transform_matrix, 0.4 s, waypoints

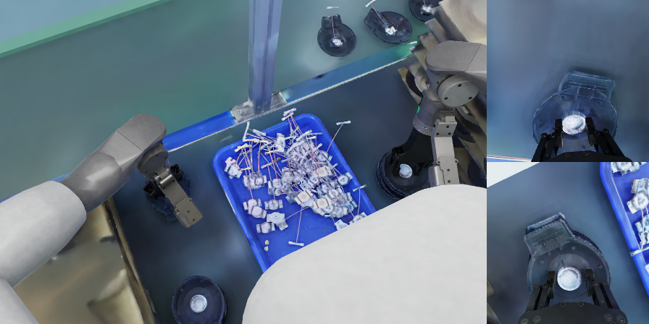R 246 -368 65, -28 12 -95, 37 93 0, 40. L 432 128 18, 0 0 -100, -26 97 -1, 30. Camera 113 81 895, 33 -14 -93, -40 -92 0
right matrix: -0.886 0.367 -0.282 0.246 0.348 0.930 0.116 -0.368 0.305 0.005 -0.952 0.065; gripper: 0.040
left matrix: -0.966 -0.260 0.005 0.432 -0.260 0.966 -0.004 0.128 -0.003 -0.005 -1.000 0.018; gripper: 0.030

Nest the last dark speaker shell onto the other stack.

right matrix: -0.887 0.365 -0.283 0.245 0.345 0.931 0.119 -0.368 0.307 0.008 -0.952 0.069
left matrix: -0.966 -0.260 0.004 0.431 -0.260 0.966 -0.005 0.129 -0.003 -0.006 -1.000 0.023; gripper: 0.014
